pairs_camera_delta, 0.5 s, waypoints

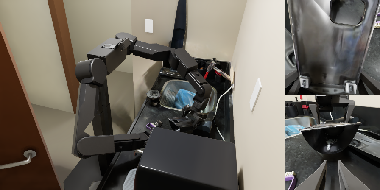R 147 220 1213, 83 -12 54, 52 48 -71, 21. L 277 166 1276, -41 87 26, -55 -47 69, 92. Base. Camera 959, 0 -83 -56

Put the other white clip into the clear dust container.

R: position x=-13 y=+3 z=-7 grip=+1 | L: grip=-10
